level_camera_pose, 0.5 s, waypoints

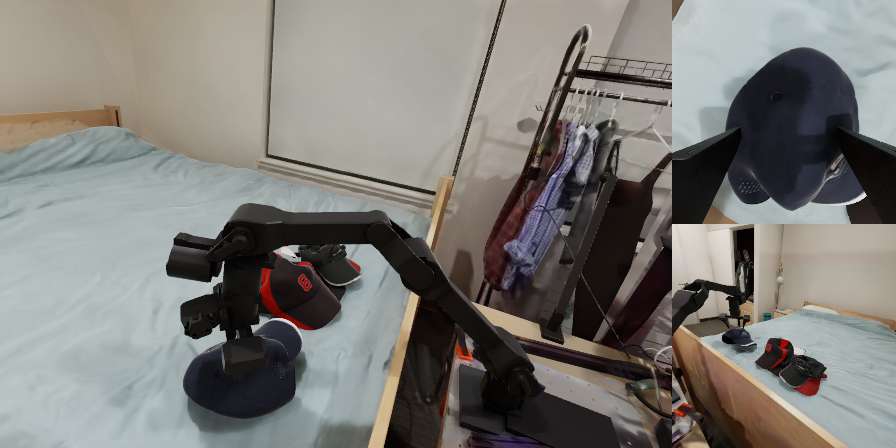R -121 462 434, -9 100 -2, -39 -1 92, 86. Camera 592, 5 42 91, 99 -11 0
R470616358491600498461499592086

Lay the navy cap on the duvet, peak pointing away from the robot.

R470623358496600497461501592086
